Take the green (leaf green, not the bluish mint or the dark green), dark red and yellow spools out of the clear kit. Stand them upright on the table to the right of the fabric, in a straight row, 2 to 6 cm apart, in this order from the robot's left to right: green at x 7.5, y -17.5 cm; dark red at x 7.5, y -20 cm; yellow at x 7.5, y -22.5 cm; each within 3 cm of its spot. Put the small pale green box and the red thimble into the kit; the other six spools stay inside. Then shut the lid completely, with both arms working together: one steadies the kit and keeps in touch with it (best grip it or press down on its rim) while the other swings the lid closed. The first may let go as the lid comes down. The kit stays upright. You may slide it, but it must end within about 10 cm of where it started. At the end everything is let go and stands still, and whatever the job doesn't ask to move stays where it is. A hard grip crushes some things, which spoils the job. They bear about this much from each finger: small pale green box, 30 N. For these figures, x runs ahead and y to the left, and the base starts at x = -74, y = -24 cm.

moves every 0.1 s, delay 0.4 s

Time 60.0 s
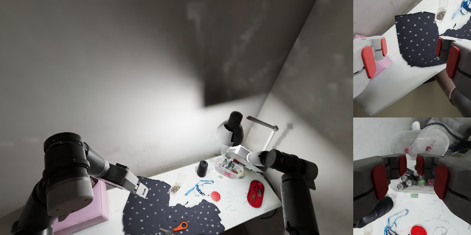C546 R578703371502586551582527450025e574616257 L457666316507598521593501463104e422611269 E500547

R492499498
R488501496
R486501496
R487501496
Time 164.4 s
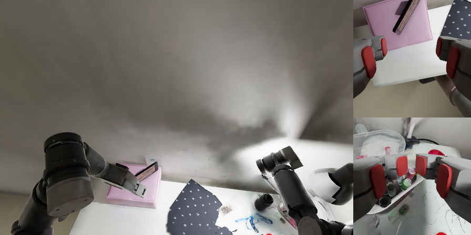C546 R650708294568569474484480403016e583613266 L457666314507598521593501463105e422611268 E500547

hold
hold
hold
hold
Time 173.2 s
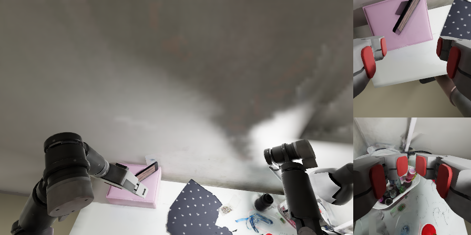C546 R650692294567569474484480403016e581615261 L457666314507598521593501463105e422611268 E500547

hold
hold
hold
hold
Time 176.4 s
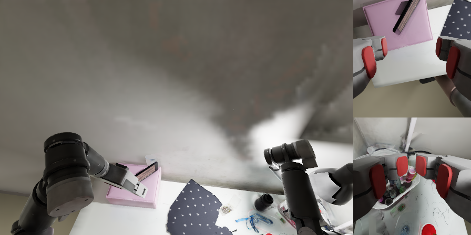C546 R650692294567569474484480403016e581615261 L457666314507598521593501463105e422611268 E500547

hold
hold
hold
hold
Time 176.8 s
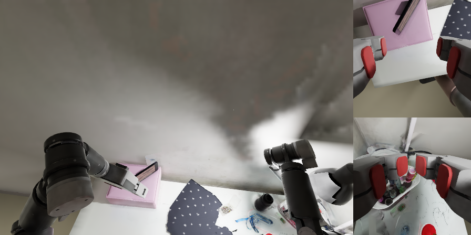C546 R650692294567569474484480403016e581615261 L457666314507598521593501463105e422611268 E500547

hold
hold
hold
hold
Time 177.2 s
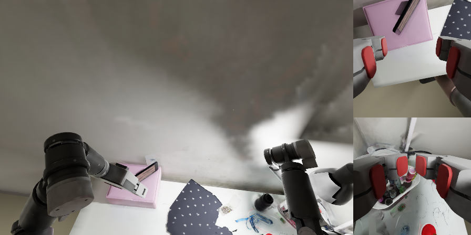C546 R650692294567569474484480403016e581615261 L457666314507598521593501463104e422611268 E500547

hold
hold
hold
hold
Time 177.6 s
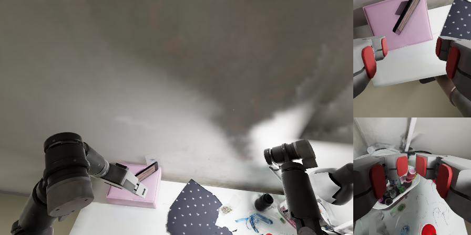C546 R650692294567569474484480403016e581615261 L457666314507598521593501463105e422611268 E500547

hold
hold
hold
hold
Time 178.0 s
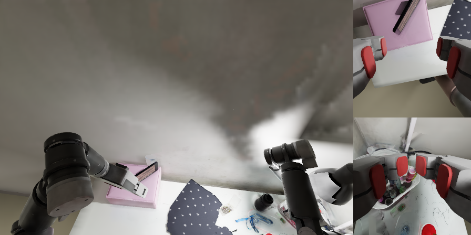C546 R650692294567569474484480403016e581615261 L457666314507598521593501463105e422611268 E500547

hold
hold
hold
hold
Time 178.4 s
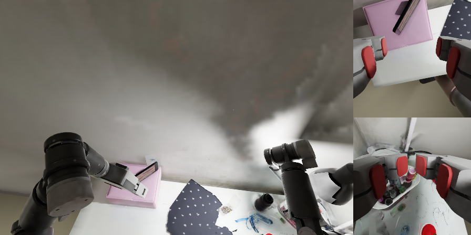C546 R650692294567569474484480403016e581615261 L457666314507598521593501463104e422611268 E500547

hold
hold
hold
hold
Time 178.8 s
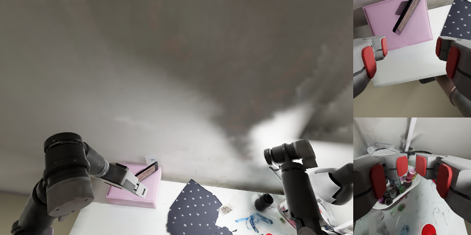C546 R650692294567569474484480403016e581615261 L457666314507598521593501463105e422611268 E500547

hold
hold
hold
hold
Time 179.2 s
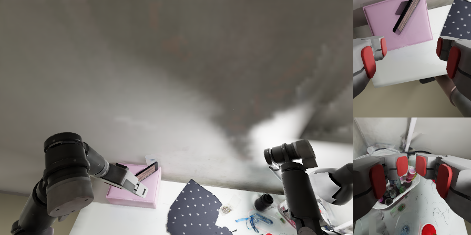C546 R650692294567569474484480403016e581615261 L457666314507598521593501463105e422611268 E500547

hold
hold
hold
hold
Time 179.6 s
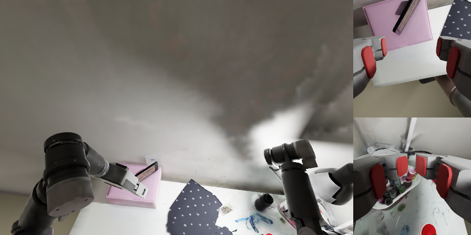C546 R650692294567569474484480403016e581615261 L457666314507598521593501463105e422611268 E500547

hold
hold
hold
hold
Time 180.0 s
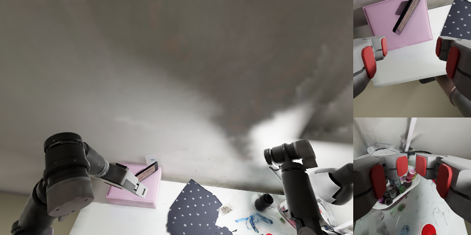C546 R650692294567569474484480403016e581615261 L457666314507598521593501463105e422611268 E500547

hold
hold
hold
R494497500
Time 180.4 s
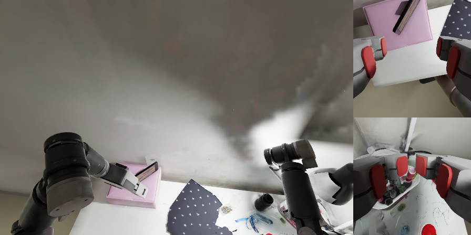C546 R650692294567569474484480403016e581615261 L457666314507598521593501463106e422611268 E500547

R489494500
R493496500
R492498500500497501500
R488498500500495500500
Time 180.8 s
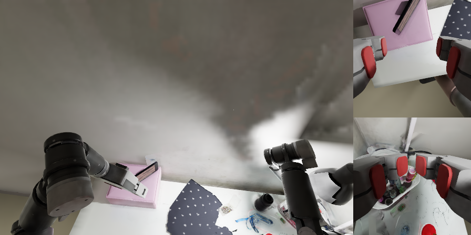C546 R649692294567569474484480403016e580615261 L457666314507598521593501463105e422611268 E500547

R486499500500495500500
R486499500500495500500
R487499500500495500500
R486500499500495500500
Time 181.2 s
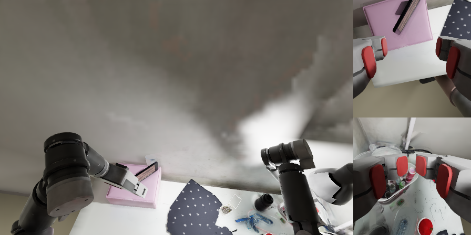C546 R645690294568569476487479403016e578615259 L457666314507598521593501463105e422611268 E500547

R486500499500495500500
R486500499500494500500
R486500500500494500500
R488501500500495500500
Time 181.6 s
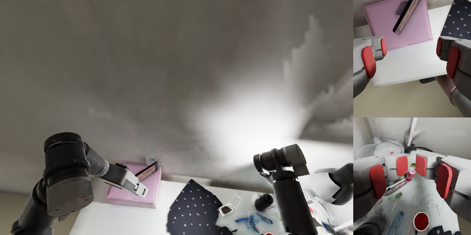C546 R639690294570569481494480402016e575616254 L457666314507598521593501463106e422611268 E500547

R488500500500495500500
R486500499500494500500
R486501499500493500500
R486501499500493500500
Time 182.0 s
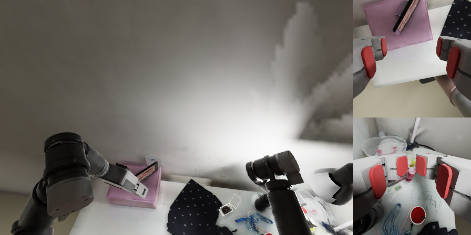C546 R634690294571569488503480402016e573617249 L457666314507598521593501463105e422611268 E500547

R486500499500493500500
R490500500500495500500
R490501500500495500500
R488501500500492500500
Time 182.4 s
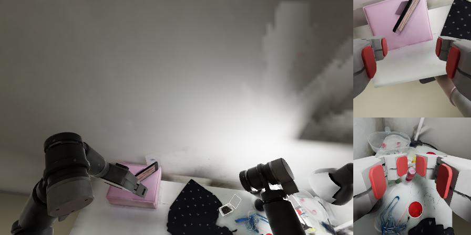C546 R628690294572569494512480403016e571617243 L457666314507598521593501463105e422611268 E500547

R486502499500491501500
R487502499501492500500
R492501499500495500500
R491501499500494500500e507502491
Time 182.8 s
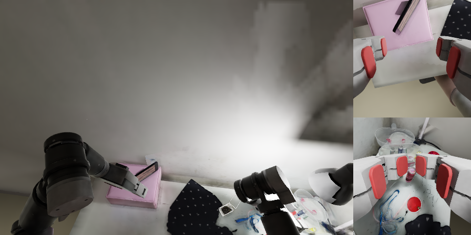C546 R623690294572569501521480404016e571618237 L457666314507598521593501463106e422611268 E500547

R488502500501491500500e509503486
R487502500500490500500
R489501499500492500500
R489502500500491500500
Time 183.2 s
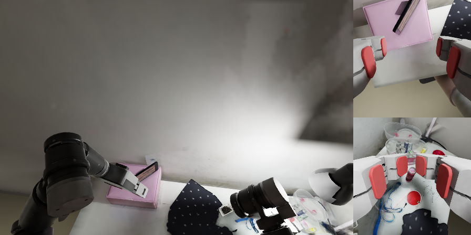C546 R617691294571570510532480407016e571618231 L457666314507598521593501463105e422611268 E500547

R488503500500490500500
R487503499500489500500
R491501499500493500500
R492501499500493500500
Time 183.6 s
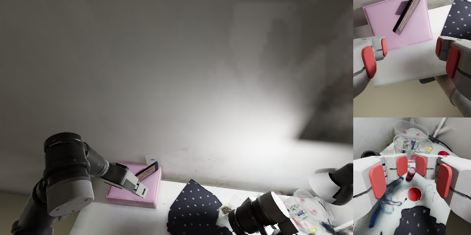C546 R612692294569570519544481412016e575619225 L457666314507598521593501463105e422611268 E500547

R488502500500490500500
R487503499500489499500
R492502499500492499500
R492502499500492500500
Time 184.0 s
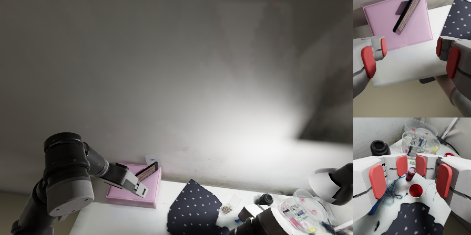C546 R607692294566570529555481419016e578619219 L457666314507598521593501463106e422611268 E500547

R488503500500490500500
R487503499500489500500
R492501499500493500500
R492502499500493500500
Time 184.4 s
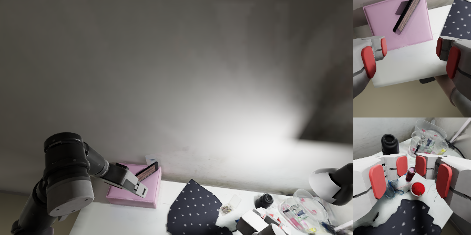C546 R602693294561569538566481427016e583619214 L457666314507598521593501463105e422611268 E500547

R488503500501490500500
R487502499500489500500
R492501499500493500500
R492503500500494500500
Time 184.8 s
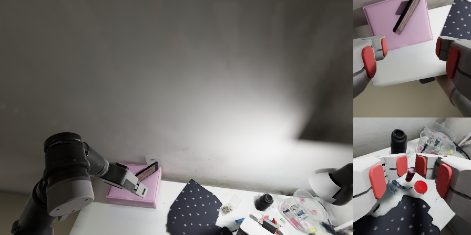C546 R598694294556569546575481437016e588619210 L457666314507598521593501463105e422611268 E500547

R488504500500491500500
R488504499500490500500
R491503499500492499500
R491504500501493499500
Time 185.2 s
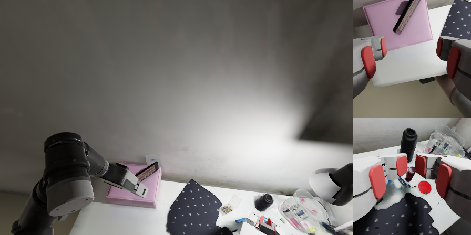C546 R593695294549569554583482447016e593618207 L457666314507598521593501463105e422611268 E500547

R490506500500493500500
R492506499500494500500
R493505500500495500500
R493505499500496500500
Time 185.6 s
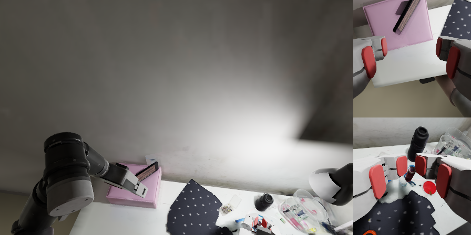C546 R588697294542568560589482459016e598618205 L457666314507598521593501463104e422611268 E500547

R495503499500497500500
R496504499
R497505500500498500500
R497505500
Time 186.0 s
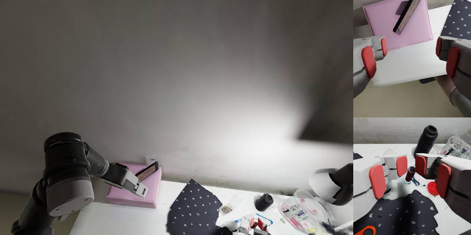C546 R584699294536568564592482466016e601617205 L457666314507598521593501463105e422611268 E500547

R497505500500498500500
R497504500
R498503500500498500500
R498503500
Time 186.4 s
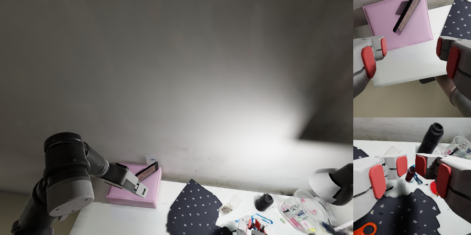C546 R583701294534568565594482470016e602617205 L457666314507598521593501463105e422611268 E500547

R498503500
R498503500500499500500
R499503500
hold
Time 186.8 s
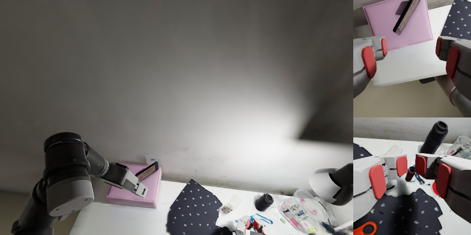C546 R582703294532568566594482473016e603617205 L457666314507598521593501463105e422611268 E500547

R500501500
R499502500
R500502500
R500502500
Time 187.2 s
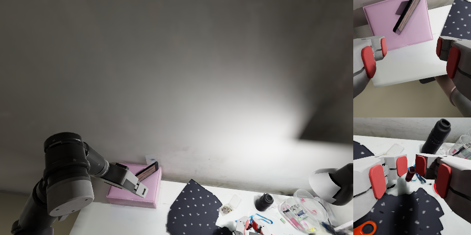C546 R581704294532568566595482474016e603618205 L457666314507598521593501463106e422611268 E500547

R500502500
R500502500
R500502500
R500502500
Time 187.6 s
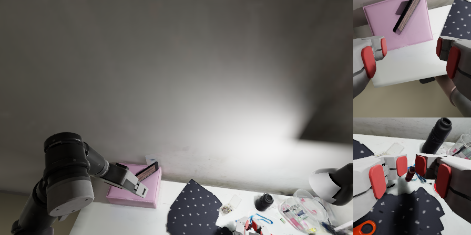C546 R581705293531568566595481474016e603618205 L457666314507598521593501463105e422611268 E500547

R500502500
R500502500
R500502500
hold
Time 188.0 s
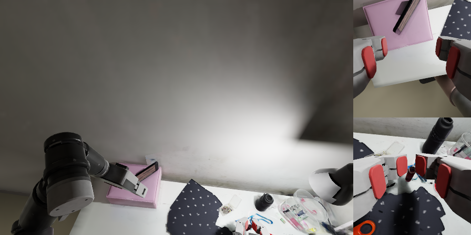C546 R581706293531568566595481474016e603618205 L457666314507598521593501463105e422611268 E500547

hold
hold
hold
hold
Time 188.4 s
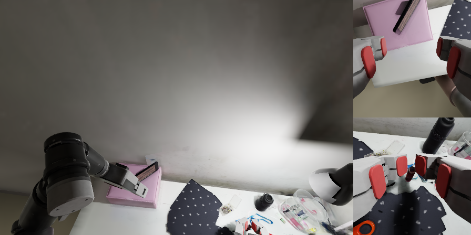C546 R581707293531568566595481474016e602618206 L457666314507598521593501463105e422611268 E500547

hold
hold
hold
hold
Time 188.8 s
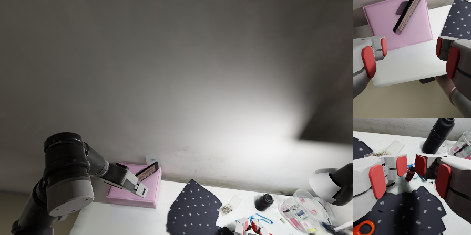C546 R581707293531568566595481474016e602618206 L457666314507598521593501463104e422611268 E500547

hold
hold
hold
hold
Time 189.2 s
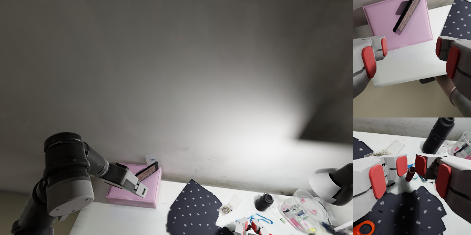C546 R581707293531568566595481474016e602618206 L457666314507598521593501463105e422611268 E500547

hold
hold
hold
hold
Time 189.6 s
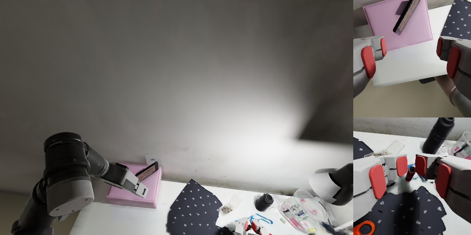C546 R581707293531568566595481474016e602618206 L457666314507598521593501463105e422611268 E500547

hold
hold
hold
hold
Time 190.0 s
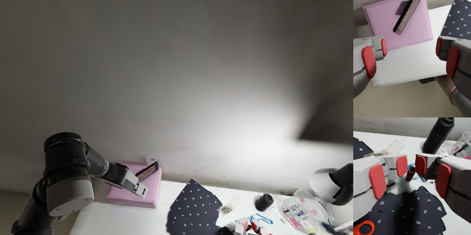C546 R581707293531568566595481474016e602618206 L457666314507598521593501463104e422611268 E500547

hold
hold
hold
hold
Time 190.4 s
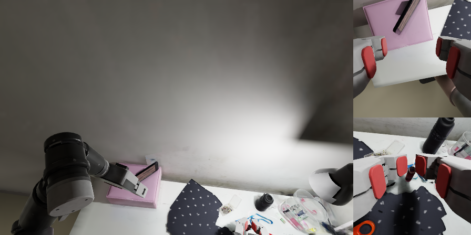C546 R581707293531568566595481474016e602618206 L457666314507598521593501463105e422611268 E500547

hold
hold
hold
hold
